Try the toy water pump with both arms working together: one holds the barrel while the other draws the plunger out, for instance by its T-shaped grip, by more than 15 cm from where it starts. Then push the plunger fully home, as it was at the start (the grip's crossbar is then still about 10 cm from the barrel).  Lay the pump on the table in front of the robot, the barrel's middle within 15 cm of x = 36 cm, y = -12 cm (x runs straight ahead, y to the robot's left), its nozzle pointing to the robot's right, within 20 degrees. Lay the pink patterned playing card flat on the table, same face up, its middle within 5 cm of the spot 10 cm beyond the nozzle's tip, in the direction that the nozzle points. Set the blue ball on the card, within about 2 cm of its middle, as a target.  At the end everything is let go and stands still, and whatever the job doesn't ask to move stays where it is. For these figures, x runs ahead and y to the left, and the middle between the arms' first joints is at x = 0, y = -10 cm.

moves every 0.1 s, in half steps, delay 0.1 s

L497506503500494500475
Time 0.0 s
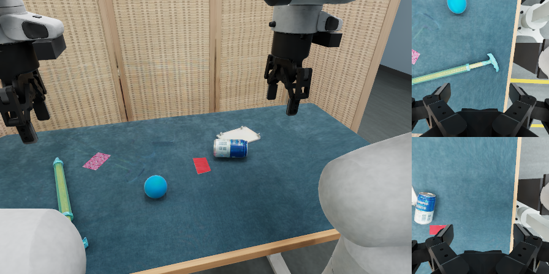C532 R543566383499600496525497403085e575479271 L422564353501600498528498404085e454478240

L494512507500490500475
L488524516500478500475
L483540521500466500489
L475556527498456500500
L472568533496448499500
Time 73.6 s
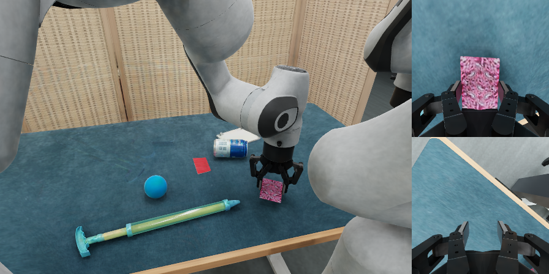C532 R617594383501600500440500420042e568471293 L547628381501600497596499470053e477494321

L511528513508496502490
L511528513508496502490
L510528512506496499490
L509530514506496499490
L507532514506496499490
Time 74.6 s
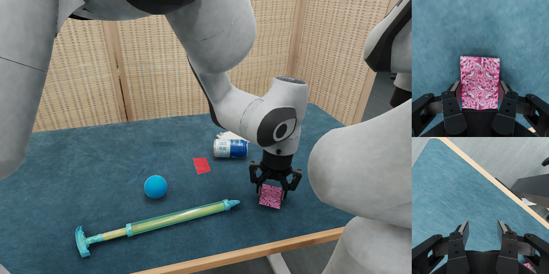C532 R617594383501600500440500420042e568471293 L547634381500600497596499470053e479497323

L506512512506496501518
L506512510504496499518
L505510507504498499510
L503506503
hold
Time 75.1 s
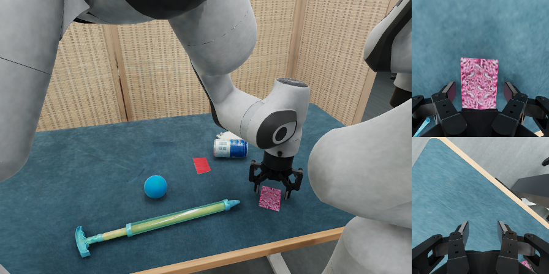C532 R617594383501600500440500420042e568471293 L548635383500600500596500471070e480498324

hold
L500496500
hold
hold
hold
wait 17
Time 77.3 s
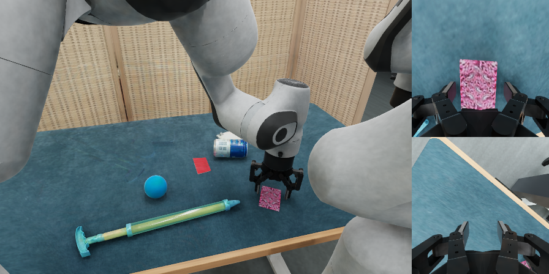C532 R617594383501600500440500420042e568471293 L549635383500600500596500472070e480498323

L498486498
L498472500
L498440500
L498412498
L471396493498500502515
L445392490496500501515
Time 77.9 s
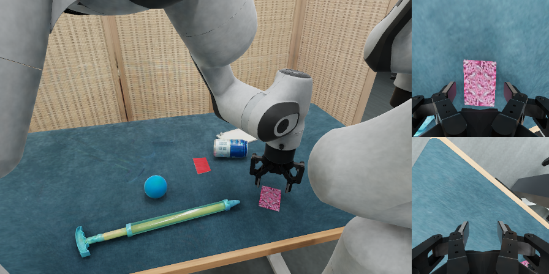C532 R617594383501600500440500420042e568471293 L548628384500600502596501472070e478495321

L417424486494500499515
L401458486493502496500
L394488487491502496500
L398504488493502496500
L406506491493502494500
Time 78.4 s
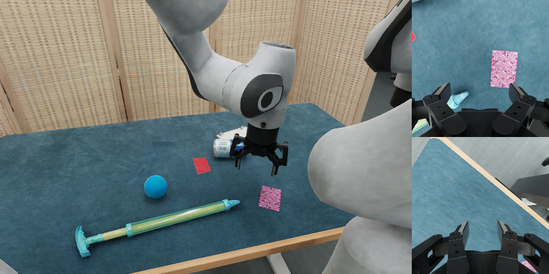C532 R617594383501600500440500420042e568471293 L533615384497600502596503473085e469485312

L412504491495504493500
L412500493495504493500
L409496496497504493500
L409494496497504495500
L408494498497504495500
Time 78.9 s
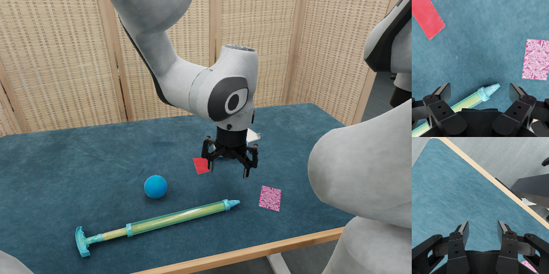C532 R617594383501600500440500420042e568471293 L514617384498600501596503473085e463481309

L408494498499502494500
L410494498499502494500
L410496498499504494500
L408496498499504494500
L410496500499504494500
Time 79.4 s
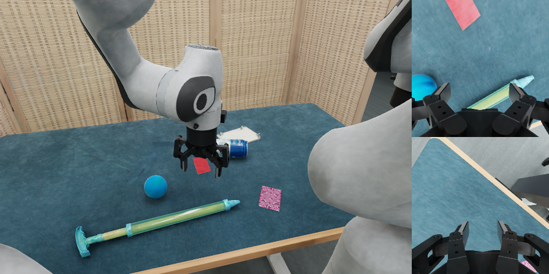C532 R617594383501600500440500420042e568471293 L496617384498600501596503473085e457478305

L410496500499502494500
L410494500499502496500
L416494502
L440494501499504494500
L452496504499504494500
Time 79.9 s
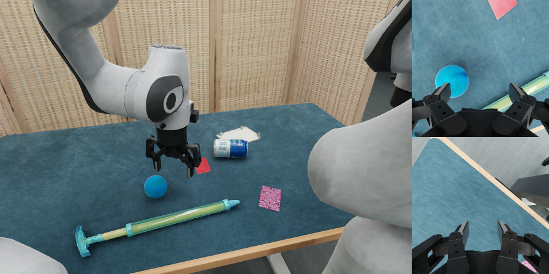C532 R617594383501600500440500420042e568471293 L478617384497600500596502473085e452476302

L460496503499504494500
L464498504499504494500
L466498505501504494500
L470498504
L477496503
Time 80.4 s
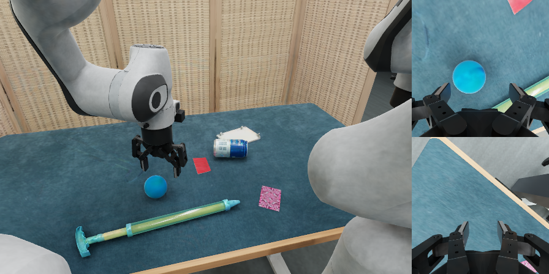C532 R617594383501600500440500420042e568471293 L470616384498600500596502473085e450475301

L481496504
L483496504
L480496506
L480496506
L485496505
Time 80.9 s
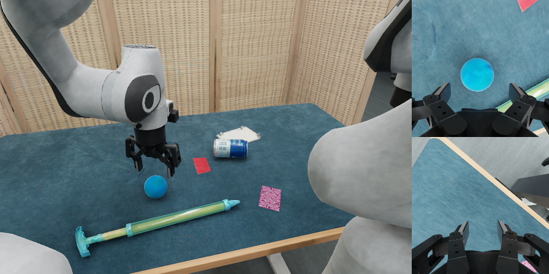C532 R617594383501600500440500420042e568471293 L466616384498600500596502473085e449475300

L491496504
L497496505
L501498504
L501498506
L499498504
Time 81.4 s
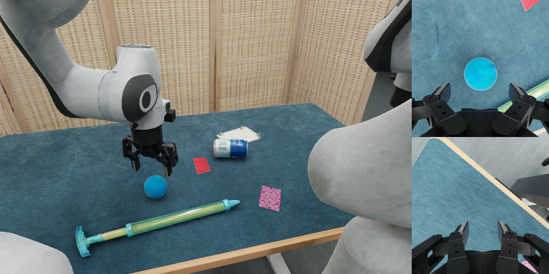C532 R617594383501600500440500420042e568471293 L464616384499600500596501473085e449475300

hold
hold
L504500501
L506500501
hold
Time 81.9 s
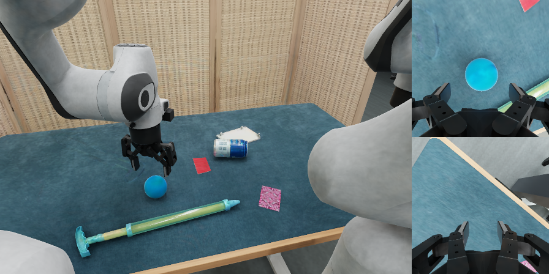C532 R617594383501600500440500420042e568471293 L464616384500600501596500472085e449475300

hold
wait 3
L500514502
L501526504
L501548504
L503572505
